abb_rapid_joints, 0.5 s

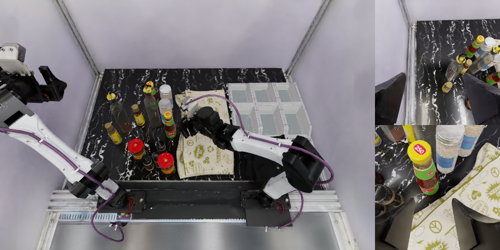R joints 51 86 53 9 1 1, 285 40 174, 60 69 -40, 76 -65 -1, 57. L joints 54 80 124 -75 53 26, 252 444 467, 95 -5 -32, -5 -100 1, 86. Camera -189 13 951, 51 1 -86, 0 -100 -1
T_ROB_R: MoveAbsJ [50.8,85.6,53.0,8.5,1.1,1.3], vmax, fine, tool0;
T_ROB_R: g_MoveTo 57.1;
T_ROB_L: MoveAbsJ [53.7,80.5,123.6,-75.1,53.4,26.1], vmax, fine, tool0;
T_ROB_L: g_MoveTo 86.4;

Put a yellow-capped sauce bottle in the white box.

T_ROB_R: MoveAbsJ [51.4,86.4,55.7,10.5,0.4,0.9], vmax, fine, tool0;
T_ROB_R: g_MoveTo 56.7;
T_ROB_L: MoveAbsJ [54.5,82.0,127.2,-77.5,56.1,27.3], vmax, fine, tool0;
